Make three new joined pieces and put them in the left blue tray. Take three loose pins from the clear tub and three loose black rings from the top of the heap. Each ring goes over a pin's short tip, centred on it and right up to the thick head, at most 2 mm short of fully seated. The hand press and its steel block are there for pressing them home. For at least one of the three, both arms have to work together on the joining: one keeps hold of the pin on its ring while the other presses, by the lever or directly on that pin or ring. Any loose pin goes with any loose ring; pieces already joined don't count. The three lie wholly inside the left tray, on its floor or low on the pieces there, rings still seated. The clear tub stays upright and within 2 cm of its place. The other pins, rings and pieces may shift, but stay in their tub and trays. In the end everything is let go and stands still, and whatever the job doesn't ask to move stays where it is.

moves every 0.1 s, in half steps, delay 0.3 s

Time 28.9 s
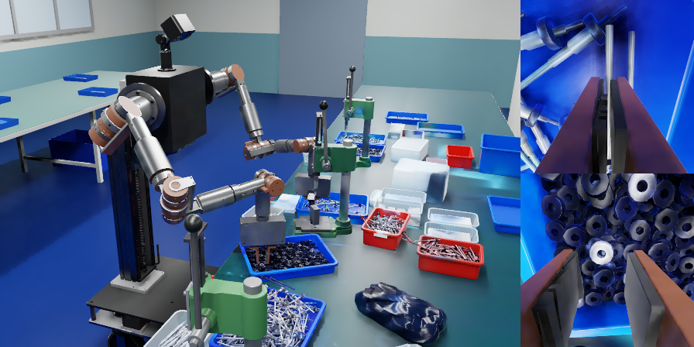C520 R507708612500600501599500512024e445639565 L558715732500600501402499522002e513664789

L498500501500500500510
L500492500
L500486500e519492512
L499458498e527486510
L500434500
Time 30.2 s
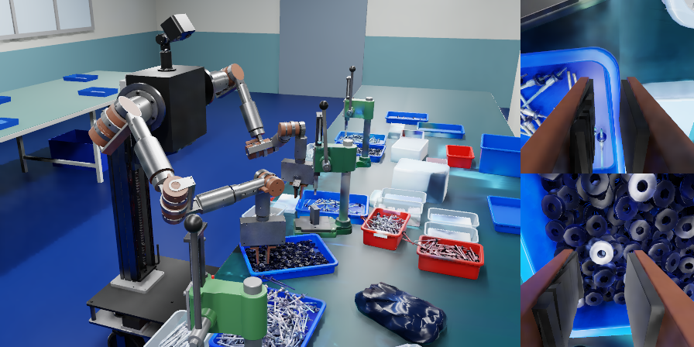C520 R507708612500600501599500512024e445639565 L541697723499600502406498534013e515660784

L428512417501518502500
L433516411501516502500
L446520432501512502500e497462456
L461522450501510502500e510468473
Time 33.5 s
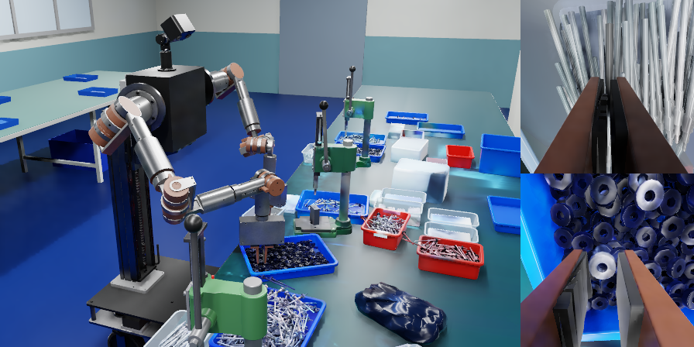C520 R505706613498600501599502511014e447639566 L510705694495600504417494555002e511650767

R504430577514564550490 L475470490470564487498
R503430582514566552490 L470480494468568488498
R501428582515566554490 L470480494466570487498
R502430578515566554490 L470486494471570483498e502536548
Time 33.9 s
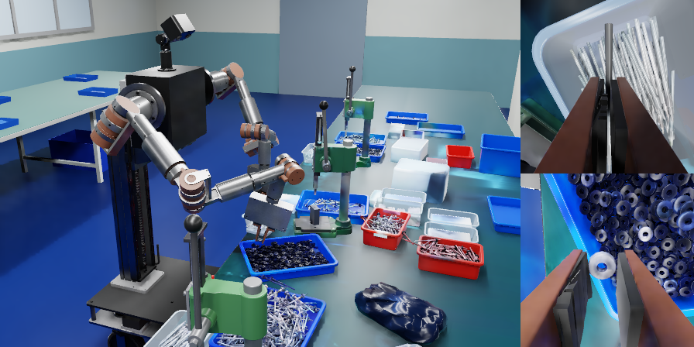C520 R504691624471595513592531476014e459636577 L507693692499599489436508576002e515650771

R503430580515566554490 L473488495473570478498e492538543
R501434576514564552490 L470494494476568474498
R501438574515562550490 L475500494480568469498
R495466559511544536490 L476502493483570464498e467542527
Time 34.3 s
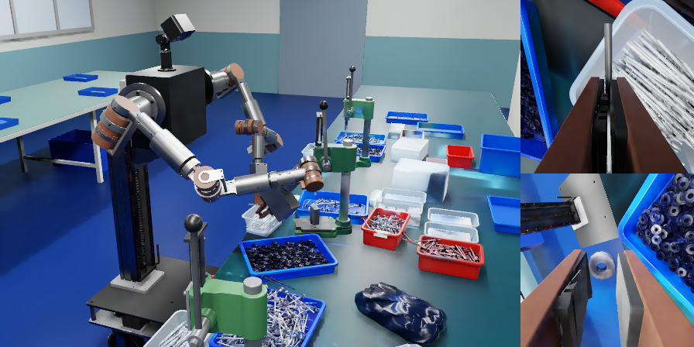C520 R505673643448571548541570441014e467636591 L499688689498593462495538593002e519656782

R493490547508528523490 L475502494481568464498e450552526
R492510537504512511490e485520499 L470502494482566466498
R489526529e490510497 L472504493484566466498
R490526525 L483500489486552473498e481520517
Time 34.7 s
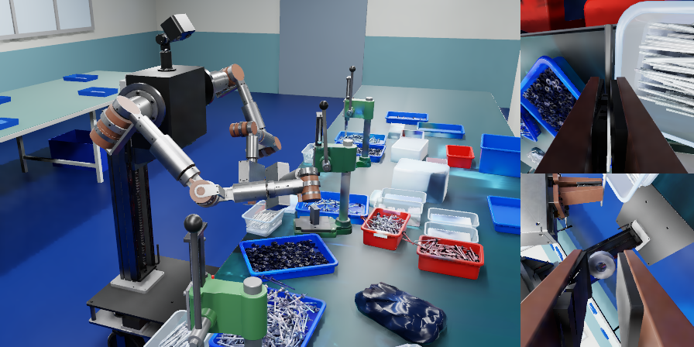C520 R504665655451552570499580440014e466642595 L495688688500587451547543577002e517661788

R491520522 L493494486489536481498e490510508
R490518520 L500492487494520489498
R490516519 L506492487499506496498
R492510513 L506494492e462518488
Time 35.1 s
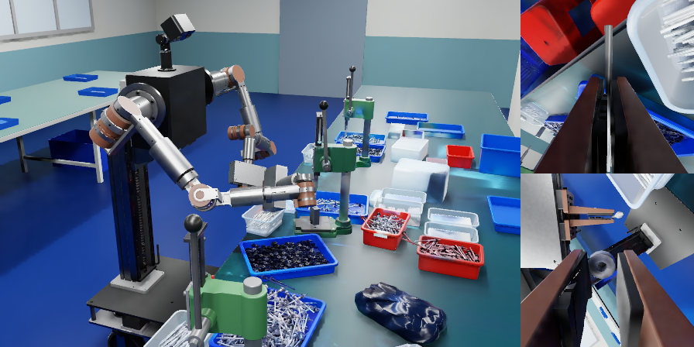C520 R503669661452550572495581441014e463646596 L490688685495581442584535541002e512667793

R496506508 Le444530490
R499504503 L493500498
hold
hold
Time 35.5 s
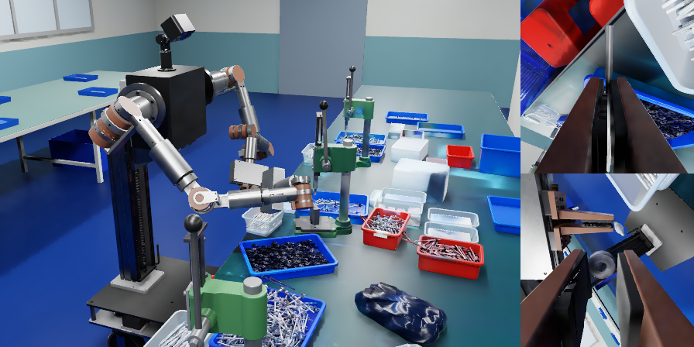C520 R501672665452549572495581441014e462648598 L492687683495580441588532535002e510668792

hold
R499510503
R495522504
R492524507
R493524509
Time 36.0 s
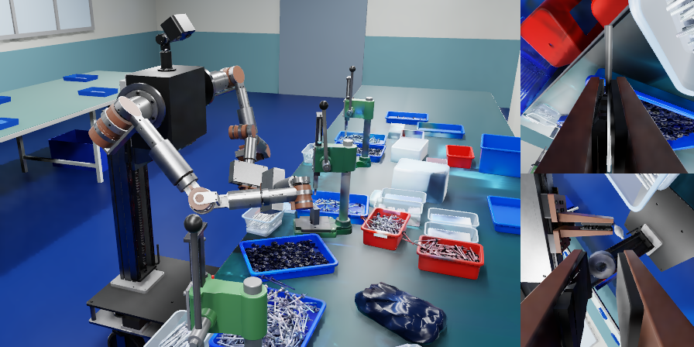C520 R501673665452550572495581441014e461649598 L491687683494580441588532536002e506669791

R493518511
R492510513
R494504508
hold
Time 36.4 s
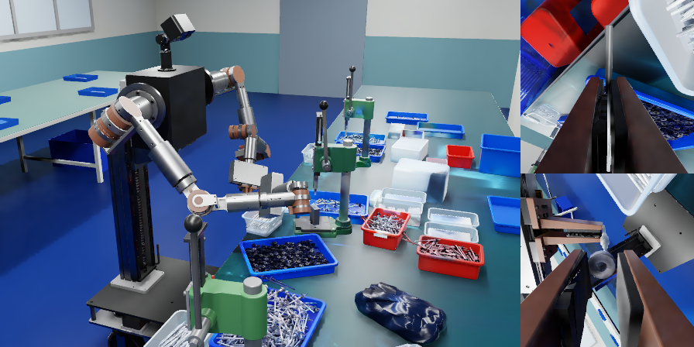C520 R499678667452550572495581441014e460650598 L491687683494580441588532536002e506669791

hold
hold
R503502501500500500506
R503504501
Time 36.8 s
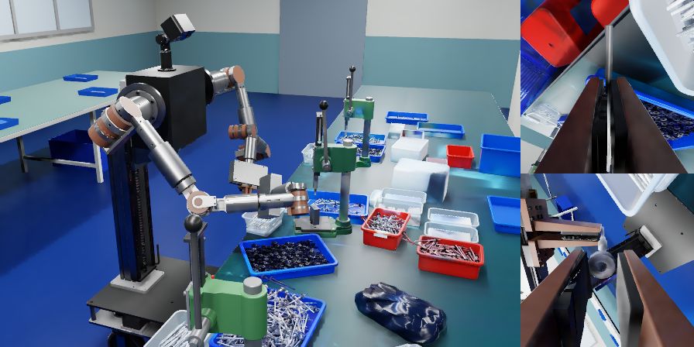C520 R499678668452549572495581441014e459651599 L491687683494580441588532536002e506669791

R499502503
R498502505
R496506508
R494506508
R493506509
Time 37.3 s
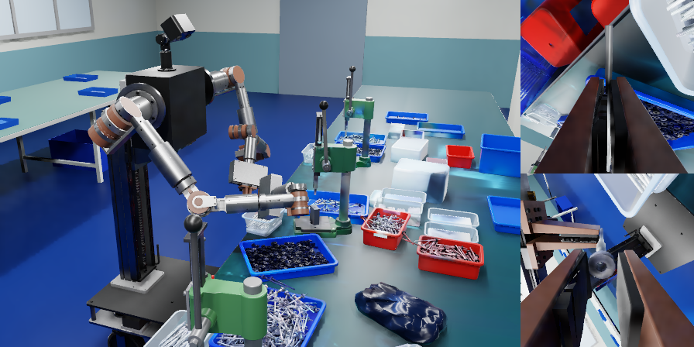C520 R499679669452549572495581441015e459652599 L491687683494580441588532536002e506669791

R491508512
R491510512
R491508512
R491508512
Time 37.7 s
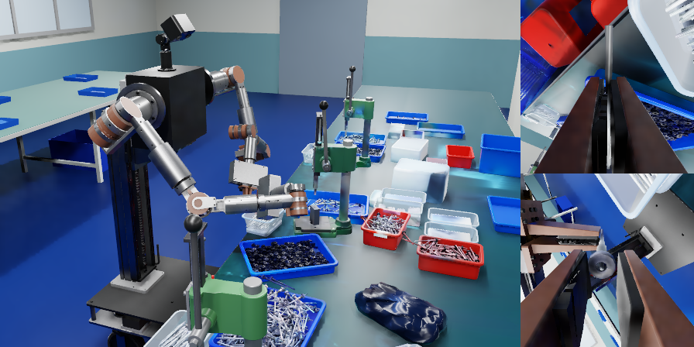C520 R498680671452549572495581441014e459653600 L491687683494580441588532536002e506669791

R493508511
R496504506
hold
hold
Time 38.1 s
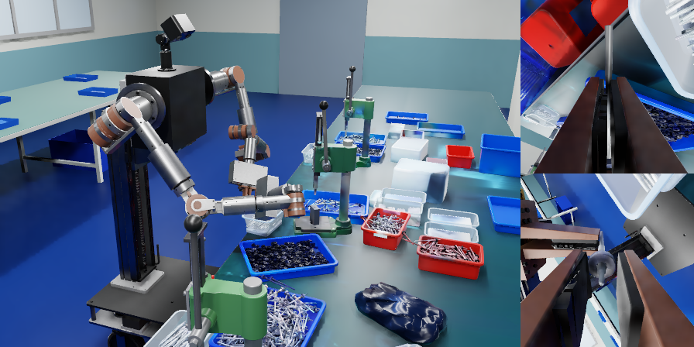C520 R496682673452550572495581441014e457654601 L491687684494581441587532536002e506670791

hold
R503498497500500500516 L502500499
R506494492500500500516
R509488484 L504500505503496501498e468514492
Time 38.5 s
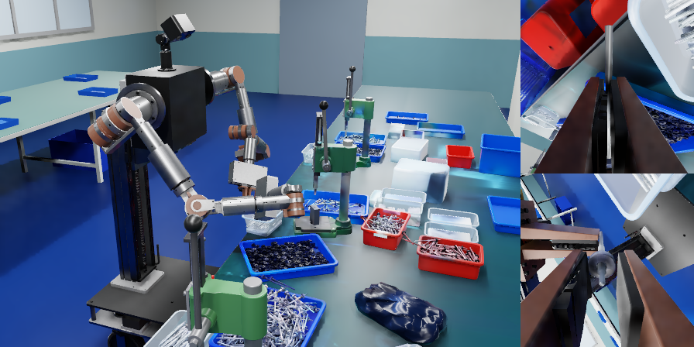C520 R496682673452550572495581441014e457654601 L491688684494581442587532536002e505670791

R515484478 L507500508504492501498e457516492
R524474466 L519500525513468500498
R531466455 L537502544523448498498
R536466451 L545500556529434498498
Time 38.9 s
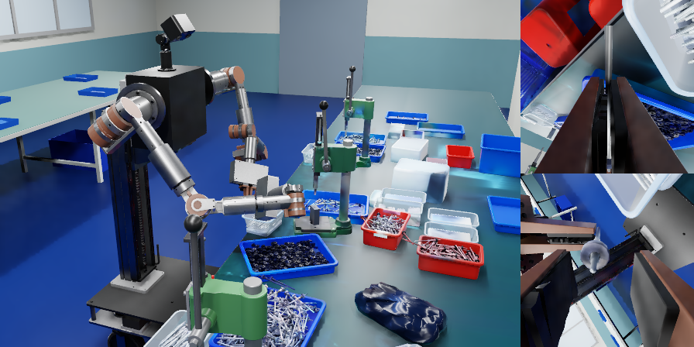C520 R497681671452550572495581441030e458653600 L492687684496581442587532538002e502671790

R535466454 L551498565533422497498
R526474465 L552496564531420498498
R517484477 L556498563530420500498
R507494491 L566504560519418512498e510474467
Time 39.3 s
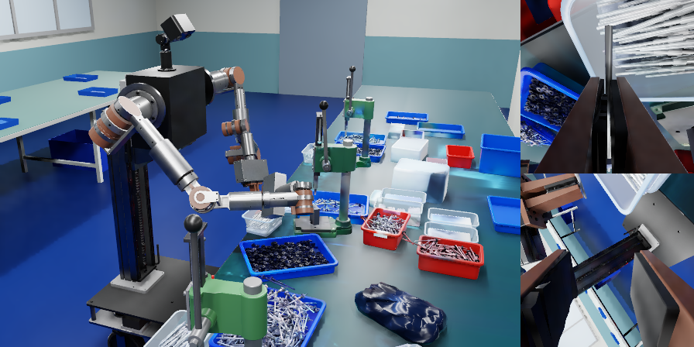C520 R503675662451549572495581441030e463647598 L502687696519591462561519577002e495670783

L573510557507416521498e532480489
L585512559502416523498
L586514557496414525498
L593520554495414521498e549490519
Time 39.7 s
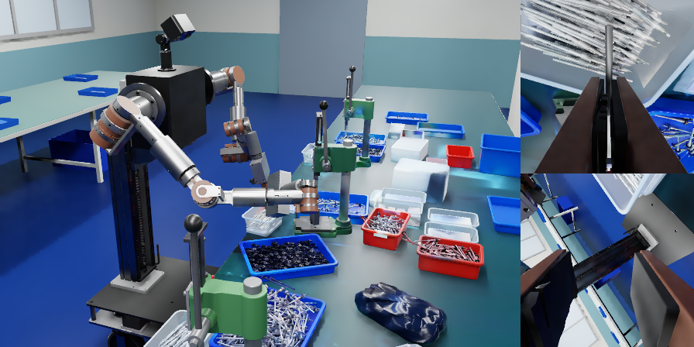C520 R506672658452549572494581441030e465643596 L514688709526596496502504600002e492665773

L598522548493416515498e565486528
Re500494489 L612524547494418508498
Re500494487 L615528542496418506498
L600536537497430503498e557484529
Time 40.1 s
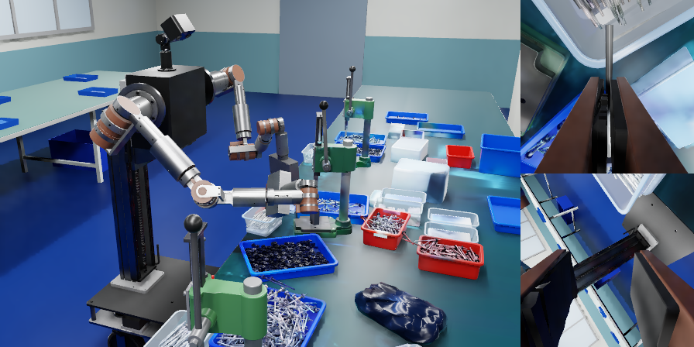C520 R506672658452549572494581441030e465643596 L536693723507600505433501574002e500662775

L585542531499442503498e560486538
L558556526500466500498
L528570513500486500498
L512562509e514510533
